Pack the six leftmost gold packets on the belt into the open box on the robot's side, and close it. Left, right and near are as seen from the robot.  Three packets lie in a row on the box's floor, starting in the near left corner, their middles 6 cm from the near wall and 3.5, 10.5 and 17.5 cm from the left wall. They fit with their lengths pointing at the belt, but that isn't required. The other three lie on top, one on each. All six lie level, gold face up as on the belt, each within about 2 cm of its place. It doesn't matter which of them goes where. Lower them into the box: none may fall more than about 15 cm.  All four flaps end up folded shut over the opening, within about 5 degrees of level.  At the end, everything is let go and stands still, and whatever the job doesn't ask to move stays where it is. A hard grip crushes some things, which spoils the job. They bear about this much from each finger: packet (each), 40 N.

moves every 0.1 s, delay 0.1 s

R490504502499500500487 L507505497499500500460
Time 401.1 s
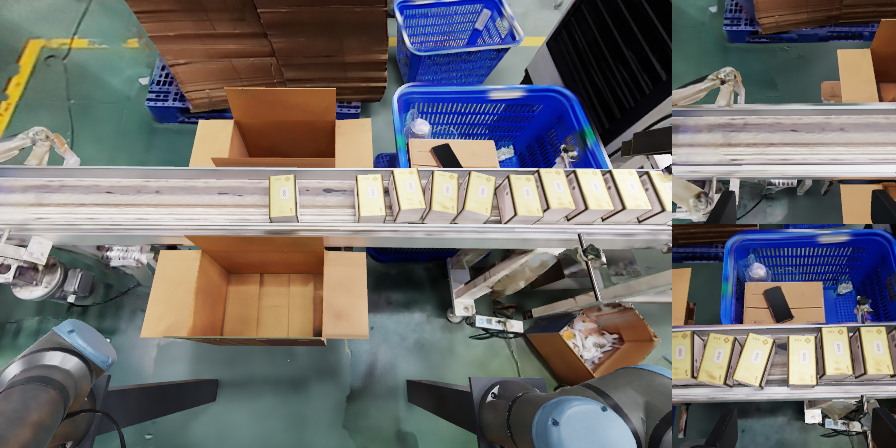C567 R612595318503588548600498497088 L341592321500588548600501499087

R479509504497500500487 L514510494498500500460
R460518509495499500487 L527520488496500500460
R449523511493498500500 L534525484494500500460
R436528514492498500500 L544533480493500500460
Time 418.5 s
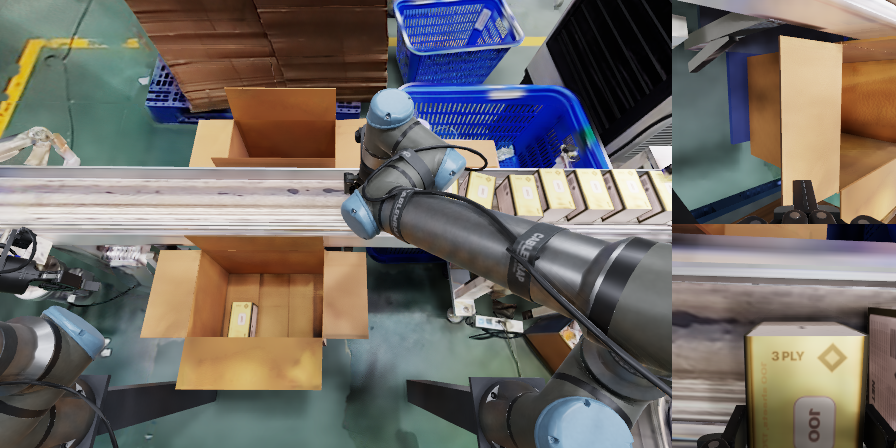C567 R524686347500600500600500504075 L359695294567574499574433499000

hold
hold
R500500500500500500469
R500500500500500500469
R500500500500500500470
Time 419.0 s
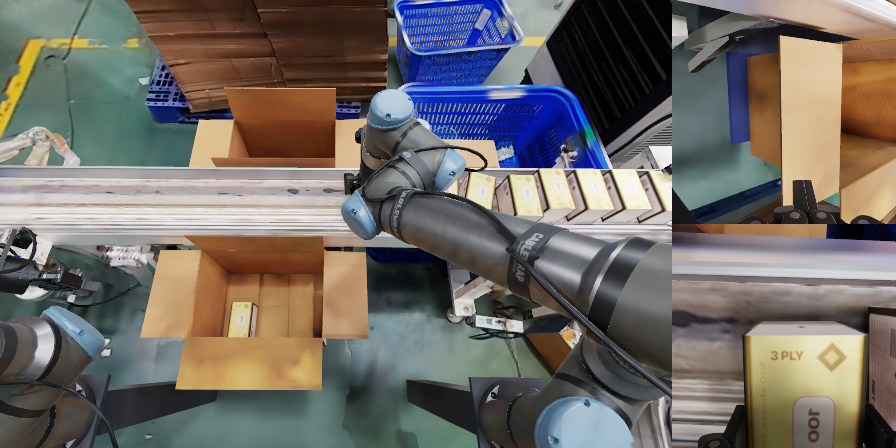C567 R524686347500600500600500504068 L359695294567574499574433499000

R500500500500500500482
R500489500500500500482
R500479500500500500482
R500458500
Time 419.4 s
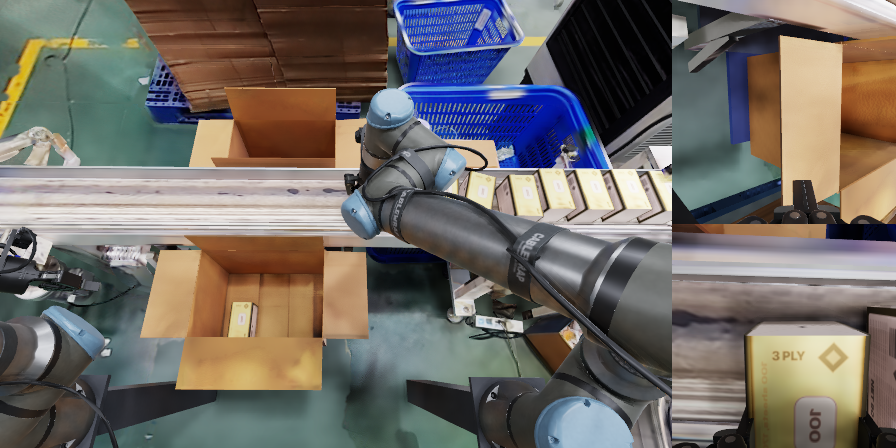C567 R524684347500600500600500504062 L359695294567574499574433499000

R500446500
R490436493
R481436485
R461459468500501500490
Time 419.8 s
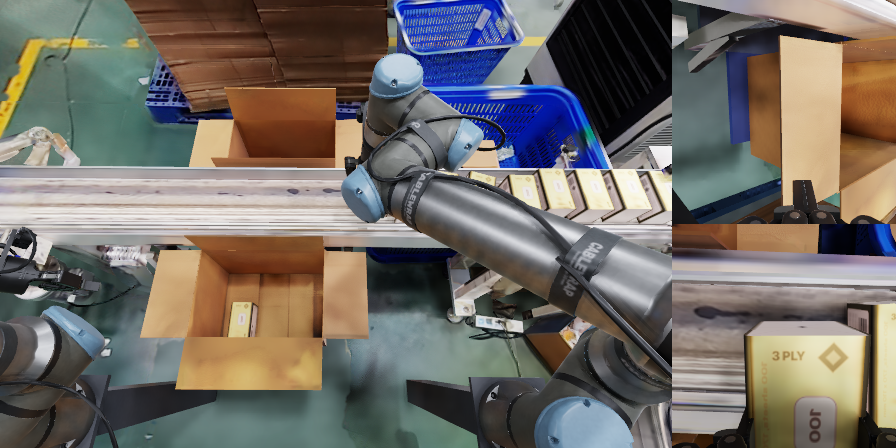C567 R522666346500600500600500504062 L359695294567574499574433499000

R450481458
R441501450
R442502451500501500490
R442503451
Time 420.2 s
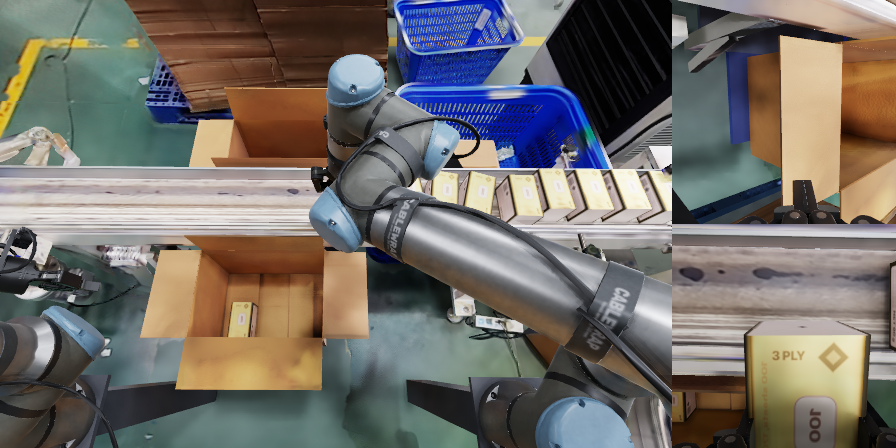C567 R504659332500600500600500503062 L359695294567574499574433499000

R442504451
R441504451500501500490
R441505451
R442510451500502500490
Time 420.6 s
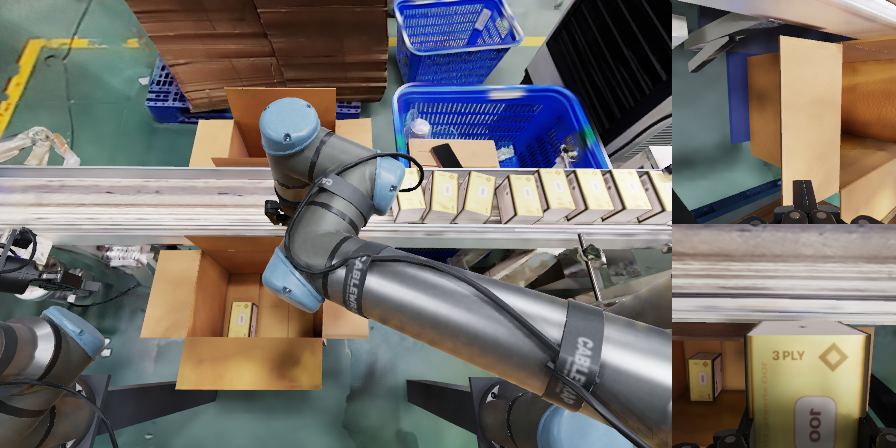C567 R483660314500600500600500501062 L359695294567574499574433499000

R443516452
R446526454
R448532456500501500490
R454535462
